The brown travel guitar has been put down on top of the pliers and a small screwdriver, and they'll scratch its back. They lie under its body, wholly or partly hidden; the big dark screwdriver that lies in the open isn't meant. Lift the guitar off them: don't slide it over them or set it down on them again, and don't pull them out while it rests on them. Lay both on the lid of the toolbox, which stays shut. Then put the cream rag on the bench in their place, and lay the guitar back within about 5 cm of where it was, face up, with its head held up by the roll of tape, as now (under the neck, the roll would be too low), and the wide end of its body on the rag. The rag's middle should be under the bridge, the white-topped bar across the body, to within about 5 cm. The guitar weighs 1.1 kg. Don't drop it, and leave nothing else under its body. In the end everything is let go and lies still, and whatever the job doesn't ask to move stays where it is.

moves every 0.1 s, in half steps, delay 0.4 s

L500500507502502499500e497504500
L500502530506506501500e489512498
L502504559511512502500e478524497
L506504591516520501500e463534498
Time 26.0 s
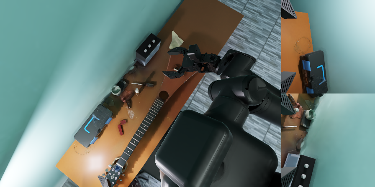C578 R526695334421557521527502596108e640645261 L438701189444559557572501570108e555655128

L511502617520526503500e450544498
L521498640522532503500e440550500
L539498654523538500500e431552502
L554494663522542503500e422552504
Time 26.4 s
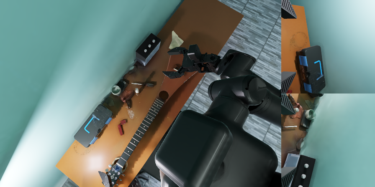C578 R526695334421557521527502596108e640645261 L438701197447556563576498565108e551658128

L571494662521546504500e415548507
L592498657515552503500e409544509
L609504643511554504500e404538510
L623510625508554507500e404530510
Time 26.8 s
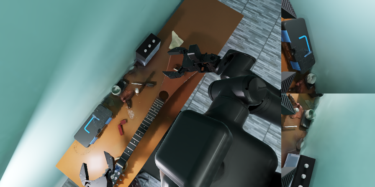C578 R526695334421557521527502596108e640645261 L444701225463546581589491545108e539667128

L632522601503554508500e407520510
L635532575500554507500e410512511
L632544548496552508500e414506510
L624554521492548509500e422498507
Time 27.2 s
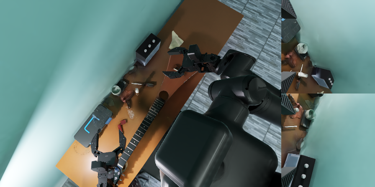C578 R526695334421557521527502596108e640645261 L462702254493537593599492510108e521675129

L610558499490542510500e431492505
L593560484489538508500e440488503
L579556475489532506500e448488504
L559548472492526506500e458488502
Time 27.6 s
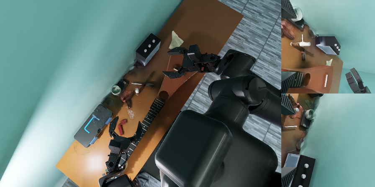C578 R526695334421557521527502596108e640645261 L488710267525539589597498474108e503678131

L542538476494518505500e471490502
L522524483495510504500e483494501
L510508493e493498500
hold
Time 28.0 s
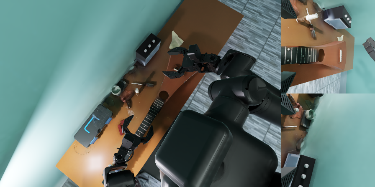C578 R526695334421557521527502596108e640645261 L506721264543547577587500451108e492676132

hold
hold
hold
L506514508
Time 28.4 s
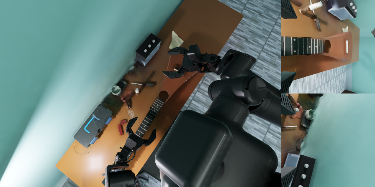C578 R526695334421557521527502596108e640645261 L510725261547550573584500446108e489675132

L512530516
L519546521500500497491
L521554524500500497491
L517554522499500498488
L516548521499500498492
L512540516500500500492
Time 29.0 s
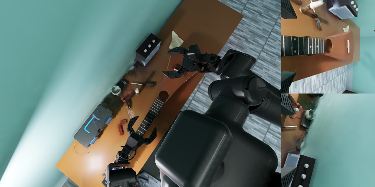C578 R526695334421557521527502596108e640645261 L511729263547550573584501446107e490677134

L511536514500500500495
L506520508500500500460
L502506503499500498460
L501500502500500500460
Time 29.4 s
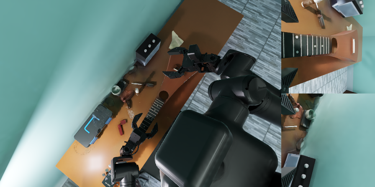C578 R526695334421557521527502596108e640645261 L514739267547550573584500445095e493681140

L501500502500498500460
L501500502500498500460
L503500500499500498460
L503500500499500498460
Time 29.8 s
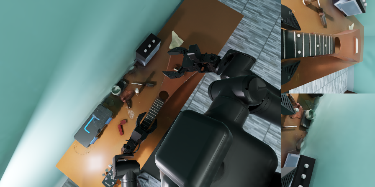C578 R526695334421557521527502596108e640645261 L515742268547550573584500445061e494683142

L501500502500500500460
L500486500
L500470500
L501444502
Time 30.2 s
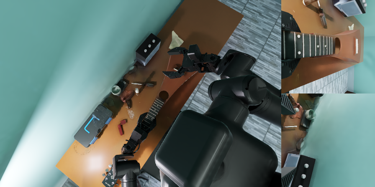C578 R526695334421557521527502596108e640645261 L515742268547550573584500446050e494683142

L502418509
L500404513507500500490
L501406512507500500490
L500422510507502500490
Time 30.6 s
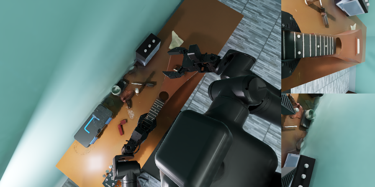C578 R526695334421557521527502596108e640645261 L515741267547552571584499446050e493682141

L502434509507502500490
L499458508
L497472510
L499480508
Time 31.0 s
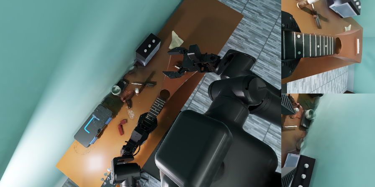C578 R526695334421557521527502596108e640645261 L515728267546552572584498446050e492680138

L500480507
L500480507
L499480508
L499484506
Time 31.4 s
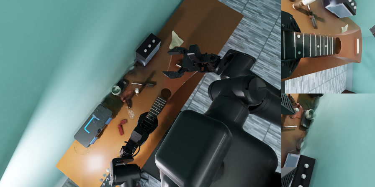C578 R526695334421557521527502596108e640645261 L516724267547552572584498446050e491679137

L499488506
L501492504
hold
hold
hold
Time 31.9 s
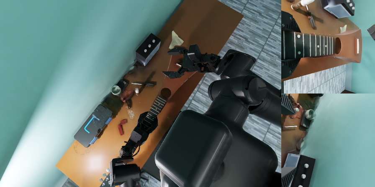C578 R526695334421557521527502596108e640645261 L515722268547551572584499446050e491679137

hold
R503500500498502494495 L492500489
R507500502496506491495 L485500477
R508494507497506490491e516482541 L471504459
R513496510498506487493e520472550 L463504448
R520502510498504487490 L458504442
R520498513497504490493 L454508437
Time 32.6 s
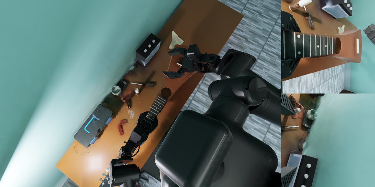C578 R527696334423560521529504596106e640645263 L515721267547550573584500446050e490678136

R518498511498504491495e512472529 L459510443
R515494513500504493493e516462531 L458510444
R522502509498504491494 L457508440
R525502513498504491495 L452510434
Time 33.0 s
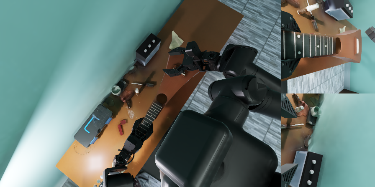C578 R530696336429566522533504594096e643642269 L508720258547549573584500445050e488671129

R516500508498502494500 L466512455
R517500512500504493494e509470521 L467510457
R520500513498504491495e510464523 L463504445
R527504512497504490500 L450510435
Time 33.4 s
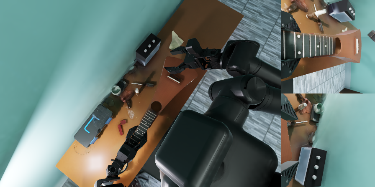C578 R533695337433570523536504593089e645637274 L500720247547549573584500445050e484661122

R518502511499502496500 L466512455
R518510511499502496494 L467510457
R524520512497504492494e504480512 L462504446
R527524512497506490495e505478519 L449508433
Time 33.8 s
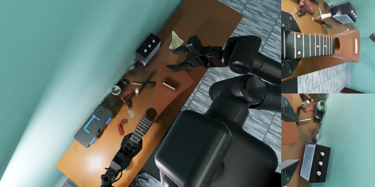C578 R537695339437574523539504592084e646634278 L493720238548549573584500445050e481653118

R518516507498504494500 L465512454
R518528507498502494494 L466510455
R522546509497504492494 L460506445
R524558509496504491500 L449510433
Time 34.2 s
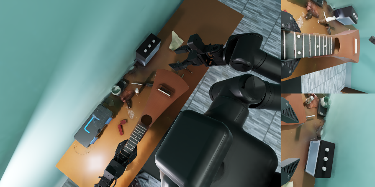C578 R541698341441577524541503591079e646632279 L487720228548549573584500445050e477645116

R514536505496502495500 L465512454
R512540506496504495494 L468508454
R514558509498504494495 L459504446
R519572508497504492500e495508524 L448510434
